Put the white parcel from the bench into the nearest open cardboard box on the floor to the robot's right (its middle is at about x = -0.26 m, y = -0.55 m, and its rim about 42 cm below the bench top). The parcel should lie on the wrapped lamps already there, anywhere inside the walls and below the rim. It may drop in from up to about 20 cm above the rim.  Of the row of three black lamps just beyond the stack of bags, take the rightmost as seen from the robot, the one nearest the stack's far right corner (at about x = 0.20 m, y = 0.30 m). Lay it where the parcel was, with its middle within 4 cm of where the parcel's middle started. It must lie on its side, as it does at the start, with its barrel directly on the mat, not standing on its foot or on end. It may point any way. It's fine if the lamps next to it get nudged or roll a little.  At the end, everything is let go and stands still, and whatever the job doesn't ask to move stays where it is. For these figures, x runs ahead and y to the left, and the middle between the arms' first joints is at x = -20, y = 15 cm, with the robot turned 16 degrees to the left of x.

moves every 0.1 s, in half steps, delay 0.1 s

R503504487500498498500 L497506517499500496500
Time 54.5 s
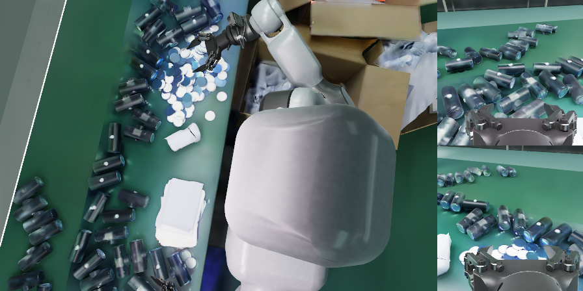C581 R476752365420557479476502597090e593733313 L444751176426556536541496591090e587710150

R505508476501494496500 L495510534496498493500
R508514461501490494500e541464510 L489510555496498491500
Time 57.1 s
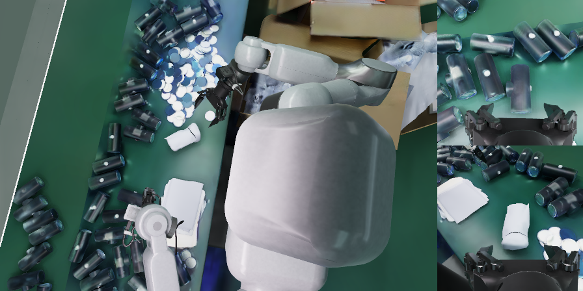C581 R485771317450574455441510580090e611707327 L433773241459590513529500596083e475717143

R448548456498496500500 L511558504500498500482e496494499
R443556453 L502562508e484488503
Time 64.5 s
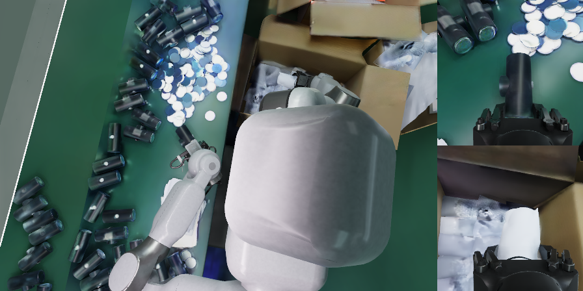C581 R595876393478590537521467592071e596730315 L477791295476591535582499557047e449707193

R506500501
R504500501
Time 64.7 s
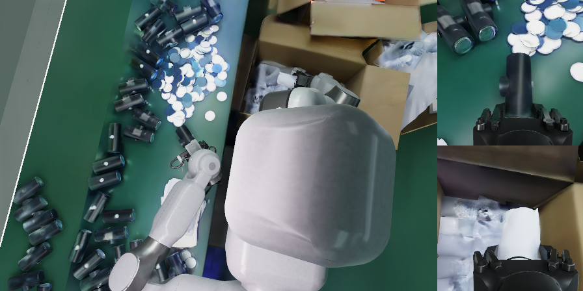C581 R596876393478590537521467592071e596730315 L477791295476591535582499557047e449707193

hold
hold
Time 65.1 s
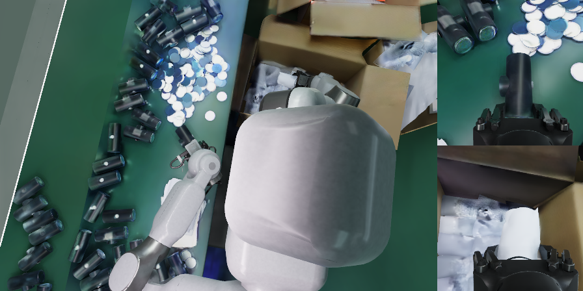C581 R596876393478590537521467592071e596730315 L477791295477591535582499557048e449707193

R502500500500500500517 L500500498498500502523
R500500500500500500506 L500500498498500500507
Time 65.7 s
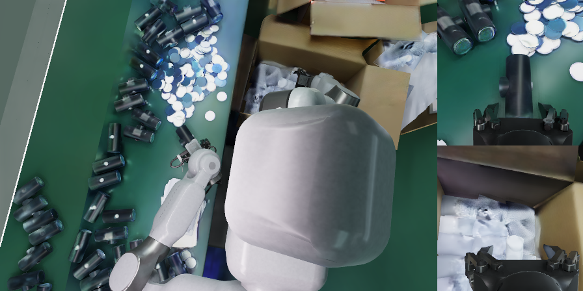C581 R596875394481591536521468592089e598729314 L477791295476591534582500557072e450708193

R493434508493494485500 L509450492497500496500
R496418503488494482500 L510438488495500497500
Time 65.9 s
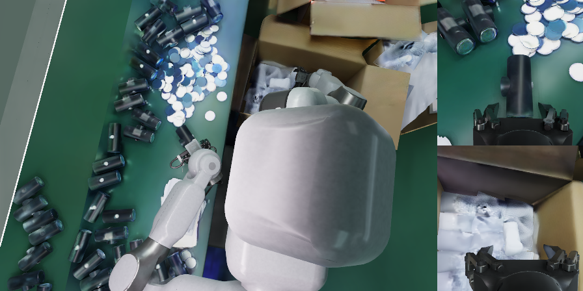C581 R596870394486593534518469593089e603724313 L478787293477592532582500558072e449707193

R493408508488494482500 L509428492498502498500
R492408510490494482500 L512430491497502496500
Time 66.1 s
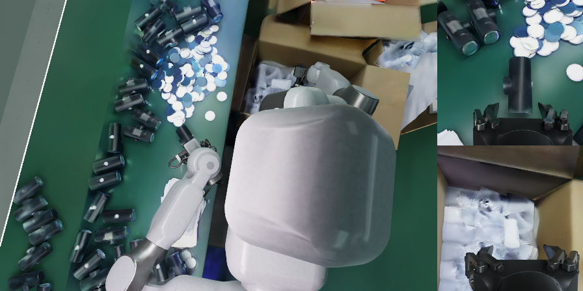C581 R596861395492595529515472595089e609719312 L479780292478592531582500558072e448704193

R492422510490494484500e539438522 L511438492497502496500e473440516
R491432508493494485500e530444528 L507446494498502498500e472432520
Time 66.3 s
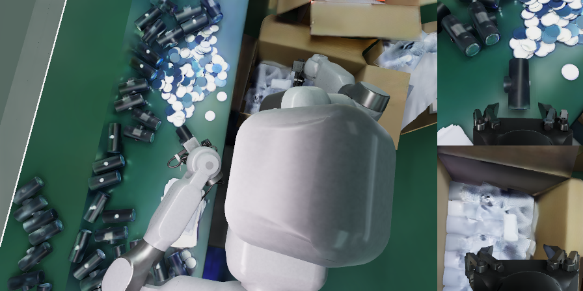C581 R596853396498596527512474596089e612713313 L480774291480593530582499558072e445699194

R496462503494494491500 L502468498
R495488497 L502490500
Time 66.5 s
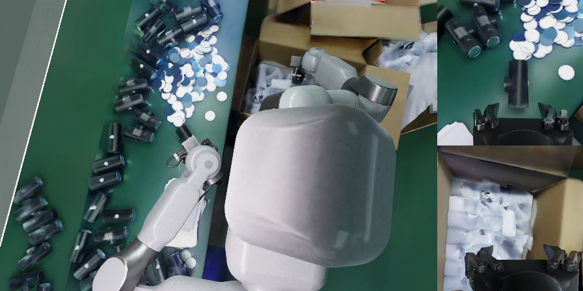C581 R595848397501597525509475596089e614710315 L480771291479593530582500557072e444695195

R501500494
R500502492
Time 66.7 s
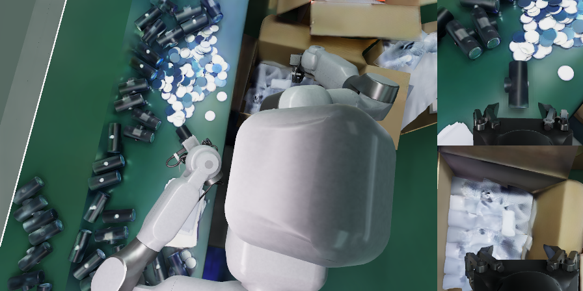C581 R595848397501597525509475596089e615709316 L480771291479593529582500557072e443694195

R501502494
R499502496
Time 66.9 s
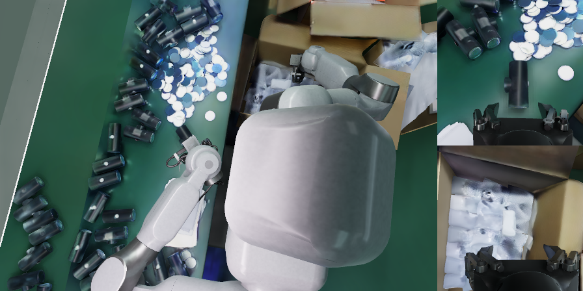C581 R595848397501597524509476597089e615709316 L480771291479593529582500557072e443694195

hold
hold
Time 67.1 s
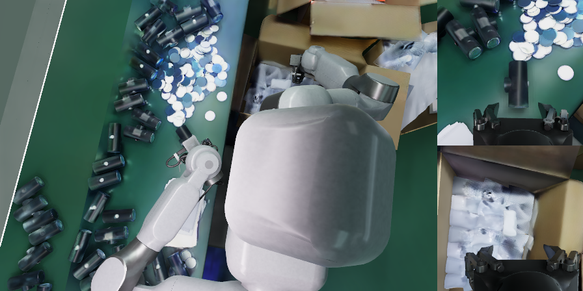C581 R595848397501597524509476597089e615709316 L480771291479593530582500557072e443694195

hold
hold
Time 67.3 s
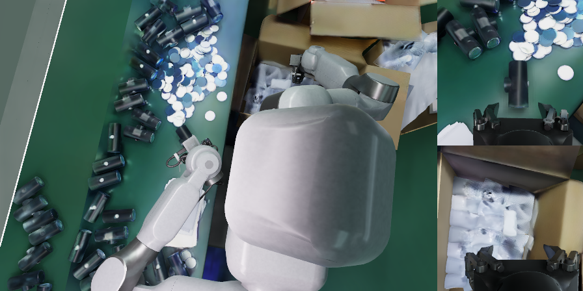C581 R595848397501597524509476597089e615709316 L480770291480593530582500557072e443694195

hold
hold
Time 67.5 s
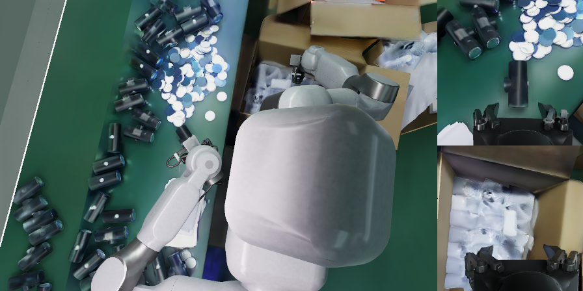C581 R595848397501597524509476597089e615709316 L480771291480593530582500557072e443694195

hold
hold
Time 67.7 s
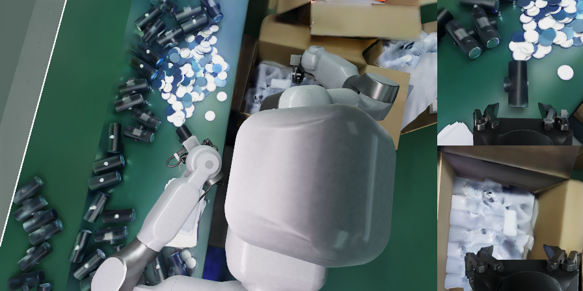C581 R595848397501597524509476597089e615709316 L480771291480593529582500557072e443694195

hold
hold
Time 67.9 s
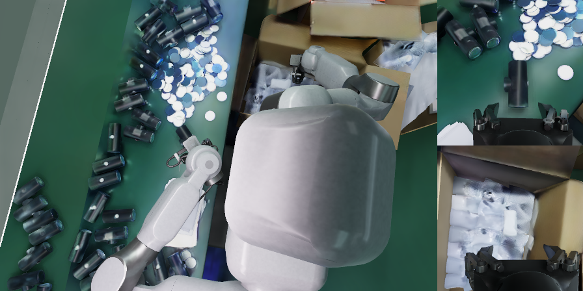C581 R595848397501597524509476597089e615709316 L480771291480593529582500557072e443694195

hold
hold
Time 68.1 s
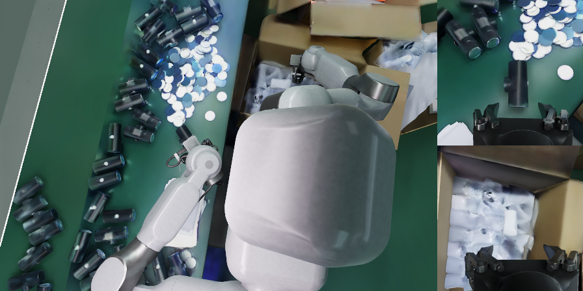C581 R595848397501597524509476597089e615709316 L480771291480593529582500557072e443694195

done
